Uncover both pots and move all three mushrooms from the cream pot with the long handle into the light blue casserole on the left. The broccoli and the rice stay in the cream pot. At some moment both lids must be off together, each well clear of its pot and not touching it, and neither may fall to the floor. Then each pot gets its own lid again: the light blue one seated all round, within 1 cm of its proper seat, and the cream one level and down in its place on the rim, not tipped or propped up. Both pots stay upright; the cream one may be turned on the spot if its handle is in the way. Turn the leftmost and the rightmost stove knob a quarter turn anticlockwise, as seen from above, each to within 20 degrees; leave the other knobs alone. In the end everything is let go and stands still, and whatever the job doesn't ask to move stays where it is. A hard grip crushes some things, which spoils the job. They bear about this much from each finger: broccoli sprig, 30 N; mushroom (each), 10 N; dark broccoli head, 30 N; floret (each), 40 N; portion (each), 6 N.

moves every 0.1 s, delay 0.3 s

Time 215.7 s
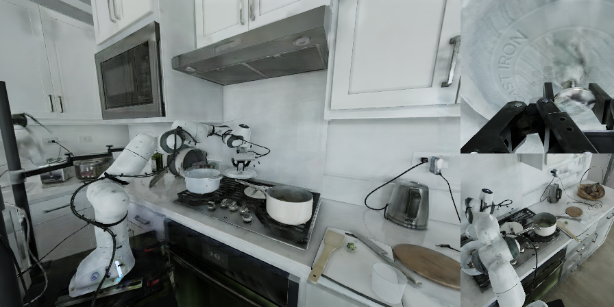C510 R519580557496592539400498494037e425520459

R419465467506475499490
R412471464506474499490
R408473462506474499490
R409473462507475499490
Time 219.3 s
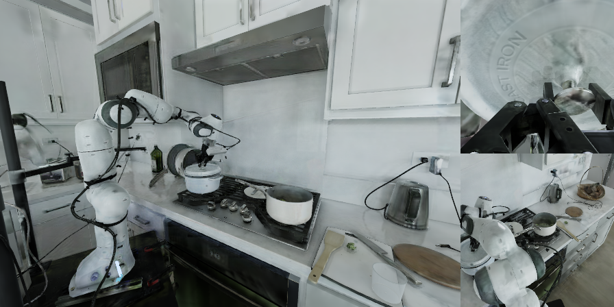C510 R455566526470590532428500431037e389489422

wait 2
R498504498
R498509497
R498511497
R498512497
R498513497
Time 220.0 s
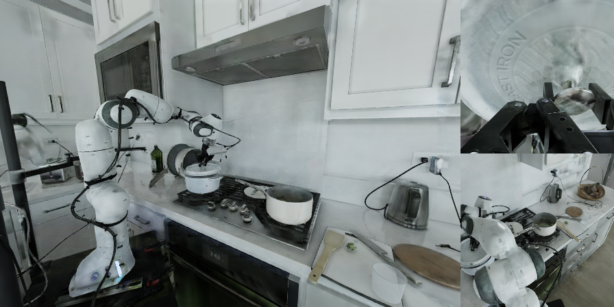C510 R455566527470590532428500431037e390489423

R498512497
R499509498
R499506498
R499504498
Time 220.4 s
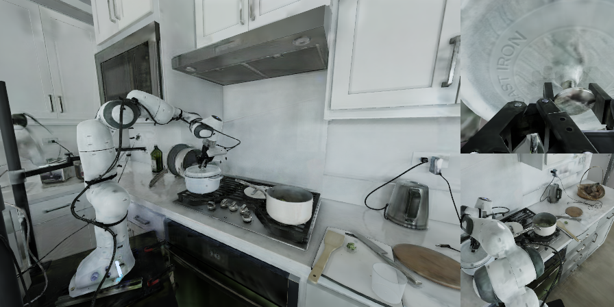C510 R455569526468590531428499430037e390489423

R499503498
R499503498
R499503498
R499503497
R498504497
R498504497
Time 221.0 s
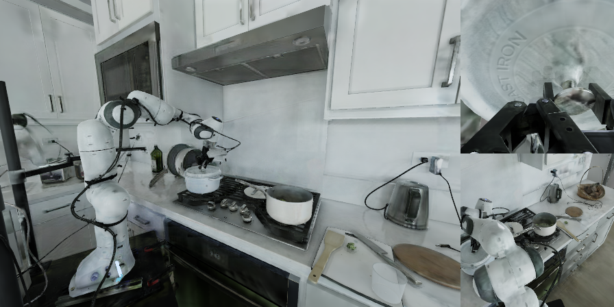C510 R455570527469590531428499431037e390489423

R498504497
R498504497
R499504498
R499503498
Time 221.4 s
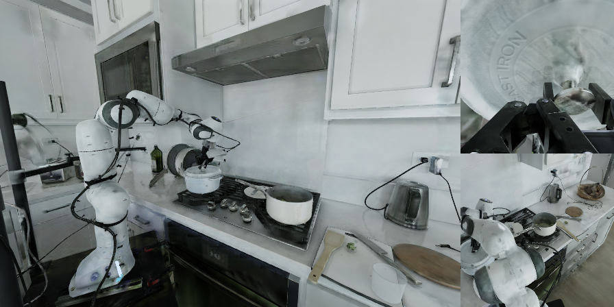C510 R455570526470590533427500431037e390489423

R499503498
R500500497499500500520
R501496495499500500520
R509481488499500500520
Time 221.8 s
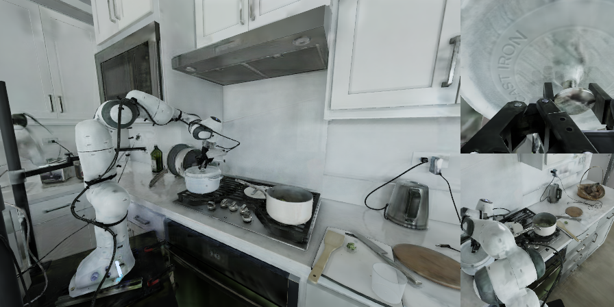C510 R455570526470590533427501431037e389489422

R516467481498500501515
R532469465495498499506
R547477453492495497500
R559490445490493496500
